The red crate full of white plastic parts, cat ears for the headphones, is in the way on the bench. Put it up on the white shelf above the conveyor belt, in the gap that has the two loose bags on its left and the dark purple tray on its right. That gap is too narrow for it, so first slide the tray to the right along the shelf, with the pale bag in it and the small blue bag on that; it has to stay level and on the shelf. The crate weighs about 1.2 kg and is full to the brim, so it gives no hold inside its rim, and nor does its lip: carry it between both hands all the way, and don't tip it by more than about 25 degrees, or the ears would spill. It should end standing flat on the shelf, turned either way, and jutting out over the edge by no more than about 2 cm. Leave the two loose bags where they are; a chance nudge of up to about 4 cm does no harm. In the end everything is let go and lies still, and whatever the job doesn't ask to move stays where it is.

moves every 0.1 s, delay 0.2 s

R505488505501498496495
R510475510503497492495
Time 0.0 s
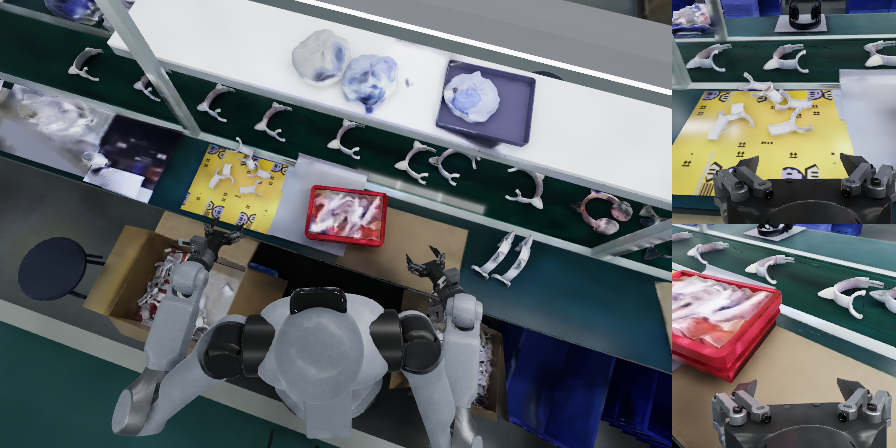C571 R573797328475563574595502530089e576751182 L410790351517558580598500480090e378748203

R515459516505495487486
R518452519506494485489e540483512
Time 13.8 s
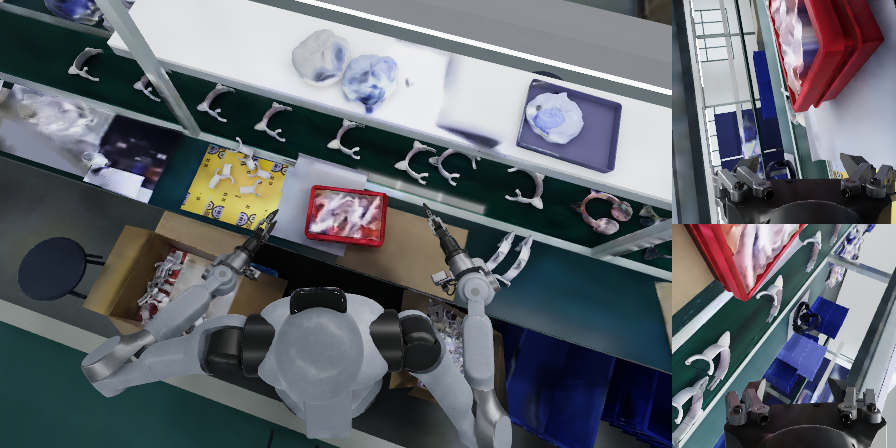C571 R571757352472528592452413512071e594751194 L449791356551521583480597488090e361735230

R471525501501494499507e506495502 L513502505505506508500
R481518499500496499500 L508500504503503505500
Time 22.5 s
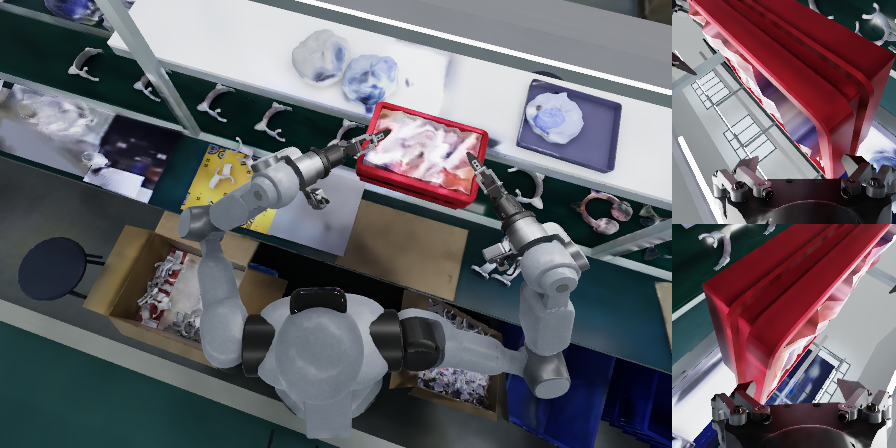C571 R580678353475524594441419505090e628729234 L526679369577524559450580533090e410727324

R494496517502495500500 L524496506500505498500
R496496522502495500500 L527495510501505498500e508489506
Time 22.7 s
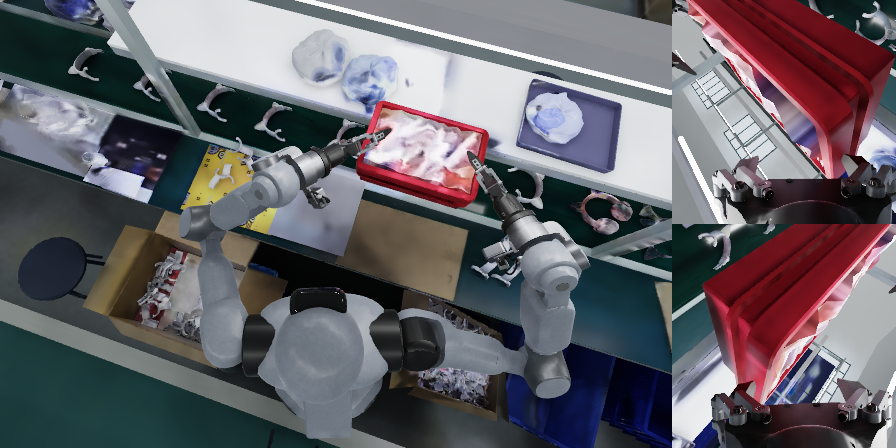C571 R581678355475524594441419506090e628729234 L527679371577524559450580533090e411727324

R498498527501495500500 L530494513501505498500e508486507
R498497529501495500500 L531494515501505498500
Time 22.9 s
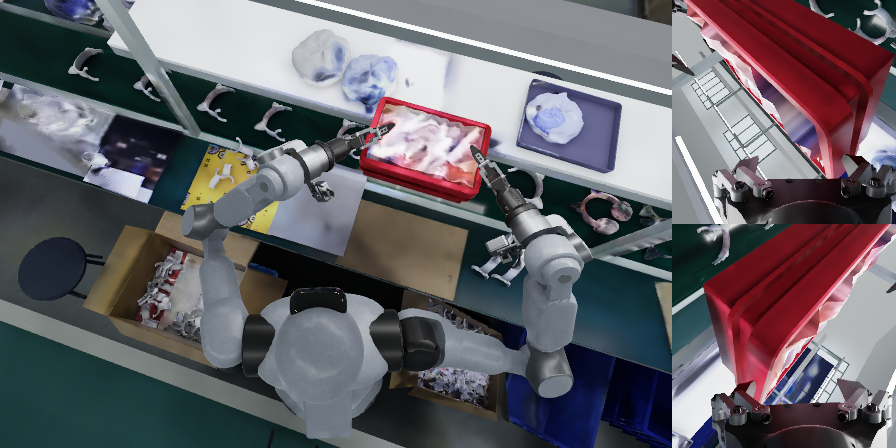C571 R585678362475523594441419505090e629726235 L531680377577523559450580533090e412725325

R494497521500495500500 L527494507501505498500
R493496521501495500500 L528493506501505498500
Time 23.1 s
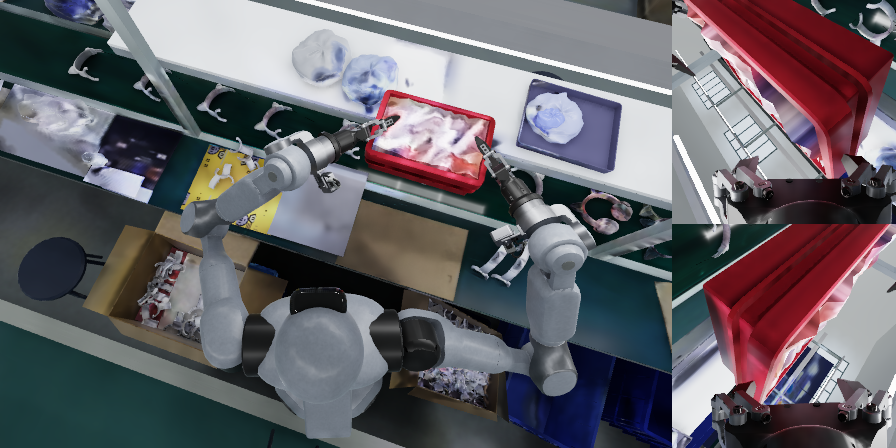C571 R588678366475523594441419505090e630724237 L534680382577523559450580533090e413724326

R495494526502495500500 L531491511501505498500e512484507
R495496524501495500500 L531492509501505498500e510482507
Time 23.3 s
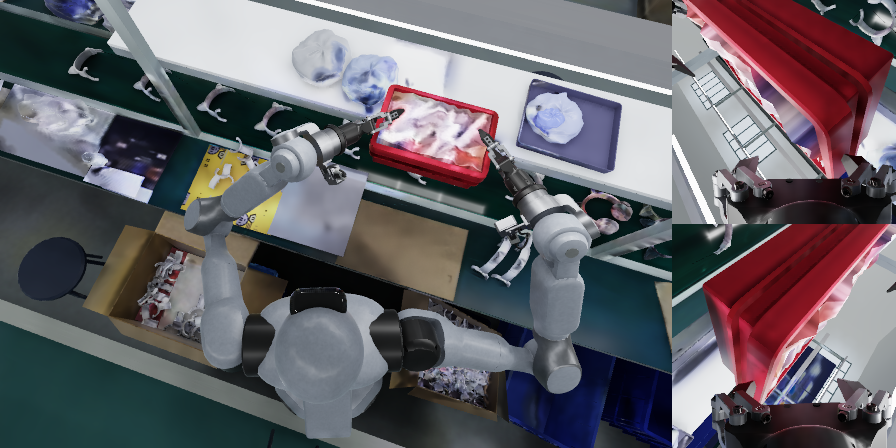C571 R591678372475524594441419505090e631721239 L537680388577524559450580533090e416722327

R494496524501494500500 L531492509501505498500
R495494527501494500500 L534492511501506498500
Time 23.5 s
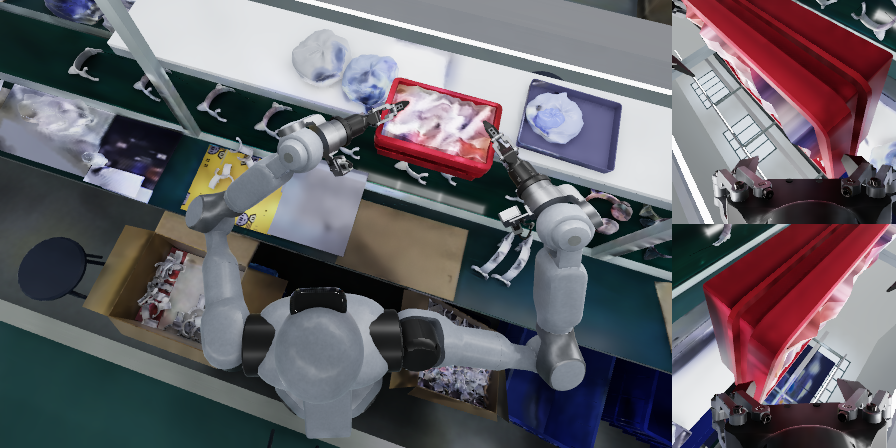C571 R593679376475524594441419505090e631719240 L539680392577524559450580533090e417720328

R493494525501495501500 L532492508501506498500
R493493525502495501500 L533491508501505497500e513480505
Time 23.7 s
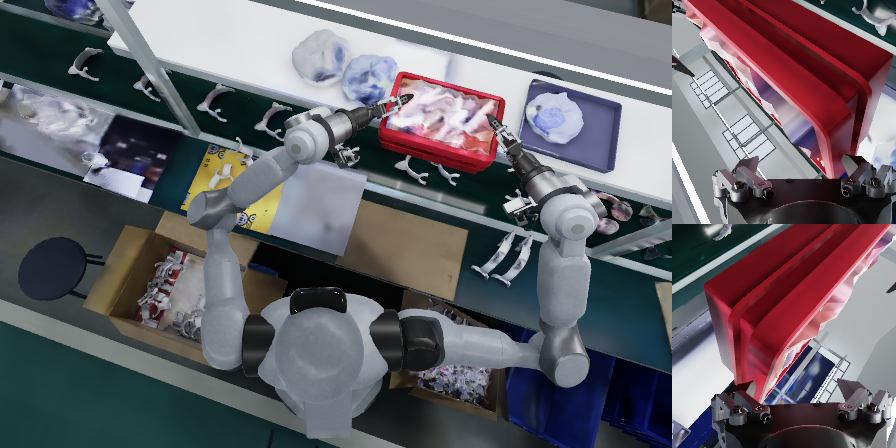C571 R598679384475524594441419505090e632715243 L544681399577524559450580533090e421718329

R494493528502494500500 L536490510501505497500e514475506
R491493525501494500500 L534491506501506498500
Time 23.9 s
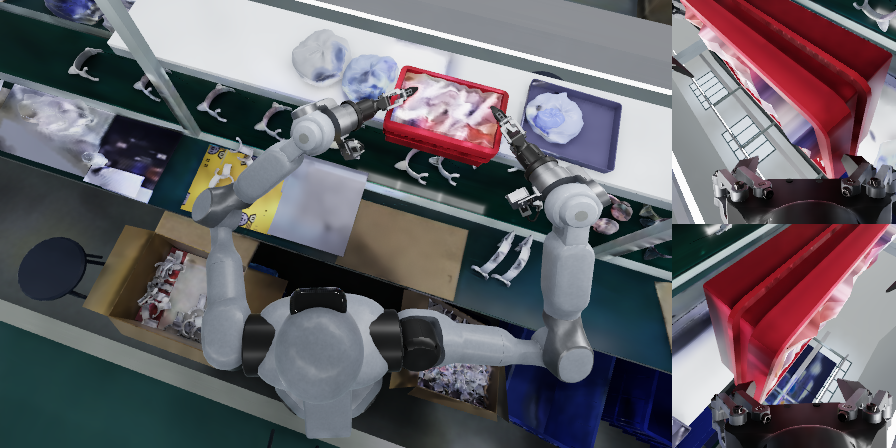C571 R601679389475524594441419505090e632712245 L547681405577524559450580533090e423714330

R491492525501494500500 L535491506501506498500
R492491528502494500500 L537489509501506497500
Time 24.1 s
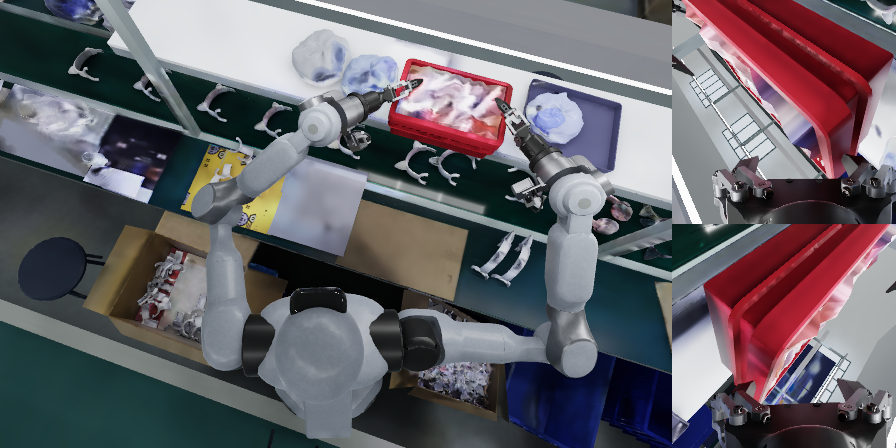C571 R603680393475524594441419505090e633710248 L549681409577524559450580533090e425711331

R490491525502495501500 L536489505501506497500e519477503
R489494525502494501500 L536493504501506497500e518476502
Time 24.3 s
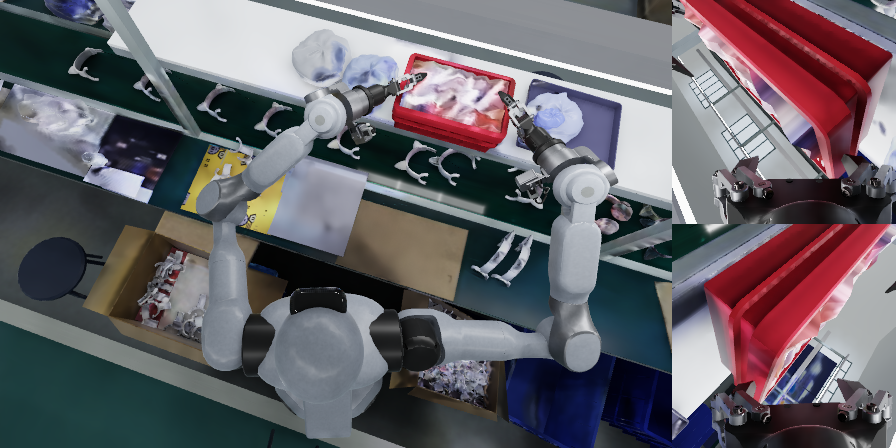C571 R608680401475524594441419505090e633706251 L554682416577524559450580533090e429708332

R489496529502494500500 L538495506501506498500
R485496521501494500500 L535496498501506498500
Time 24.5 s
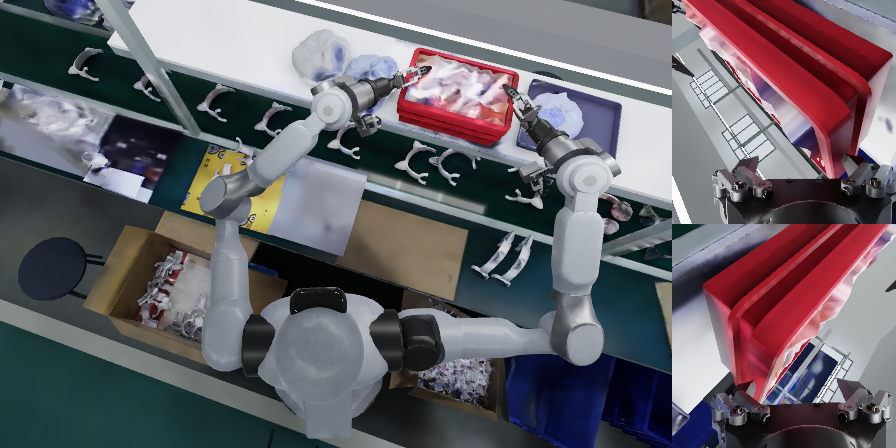C571 R611681406475524594441419505090e632703255 L557683422577524559450580533090e433704332

R480501512502494501500 L530500491501506497500
R477506510503494501500 L528505488501506497500e506494500
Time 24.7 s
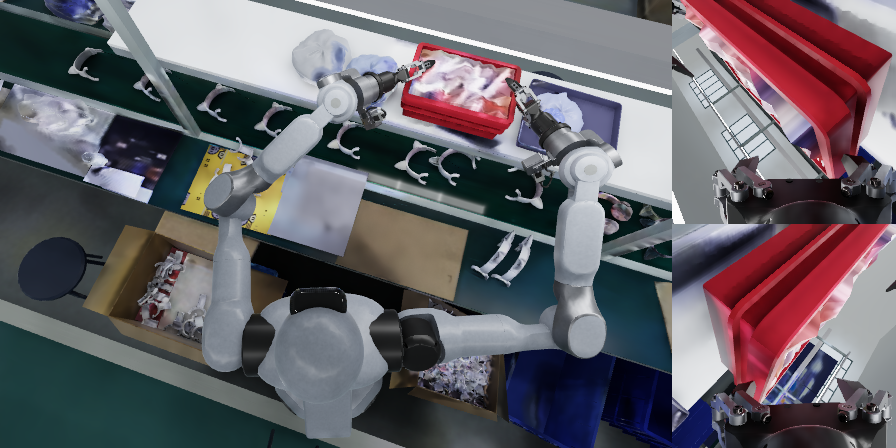C571 R613683410475524594441419505090e632701257 L559685425577524559450580533090e436703333

R477509506501494501500 L525509484501506498500e501494500
R476504501501494501500 L521504481501506498500
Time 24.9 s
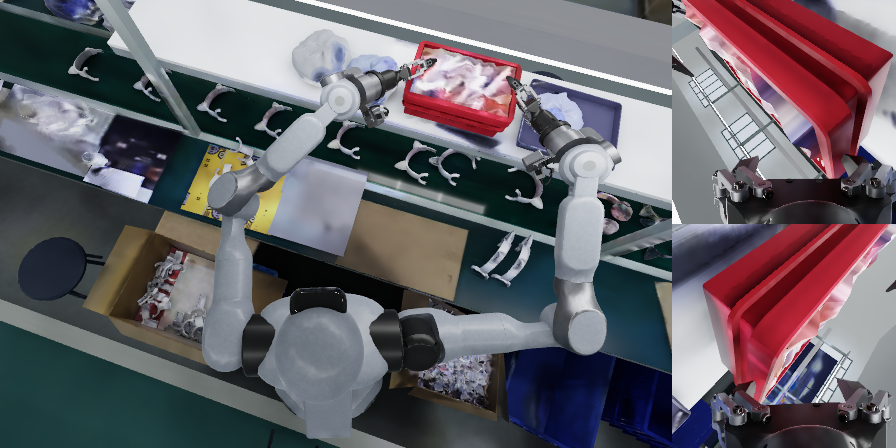C571 R614687412476524594441419505090e632701257 L560689427577524559450580533090e436702333

R479499499502495501500 L515498484501505497500
R483502499501496500500 L511500487500504498500
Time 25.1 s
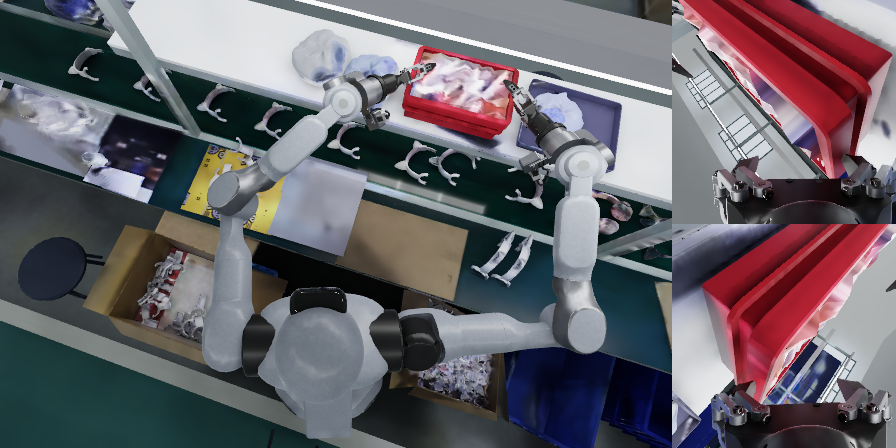C571 R614689412475524594441419506090e632701257 L560691428577524559449580533090e436702333

R484501499500496500500 L509501489499503499500e497494500
R488498499500497500500 L506499492e495491499
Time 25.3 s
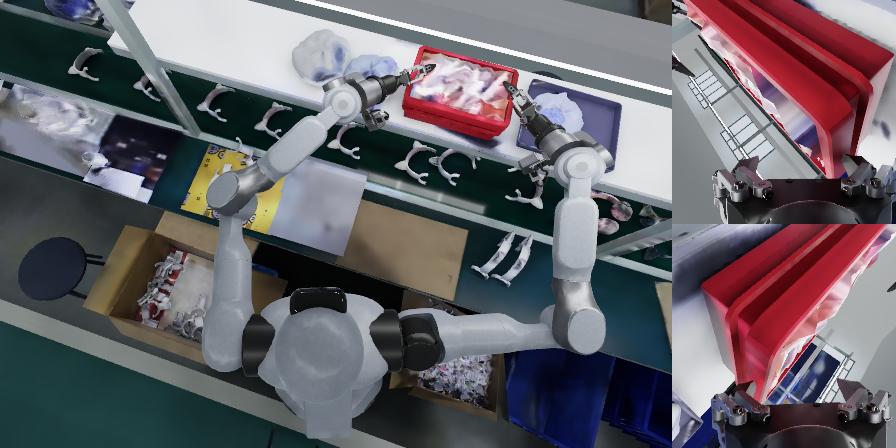C571 R614690412475525594441419506090e632701256 L560692427577524559450580533090e435702333

R491499499 L503499494500502499500
R493499498500498501500 L501500496
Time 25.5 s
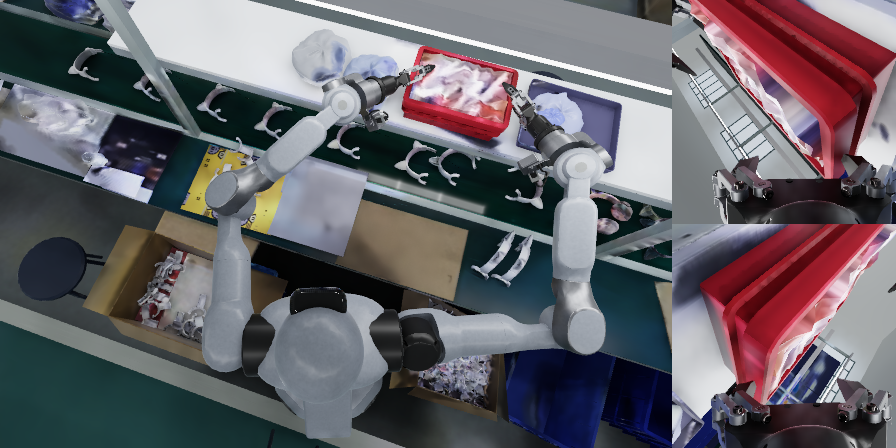C571 R614690412475525594441419505090e632702256 L560692427578524558451580533090e434701333

R495499499 L500500497500501500500
R496500499 L498501499
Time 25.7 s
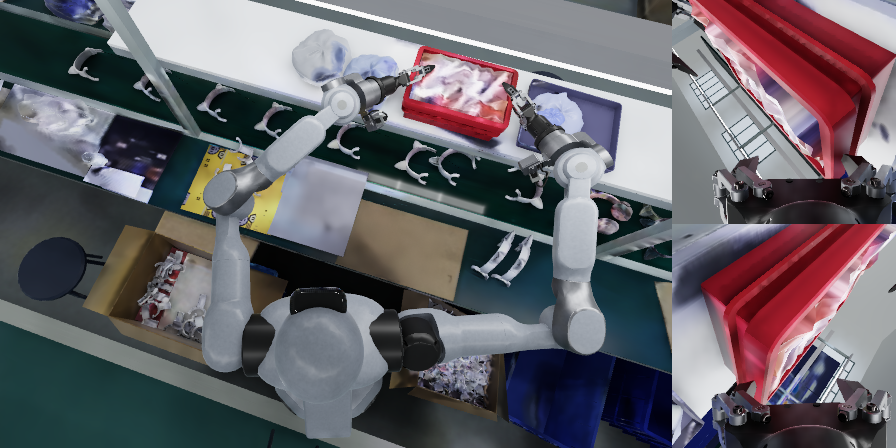C571 R614690412474524594442419505089e632702256 L560691427578523558451580534090e433700332

R498500499 L497501501500500500500e495492499
R500501499500500500500 L495501503e494491499
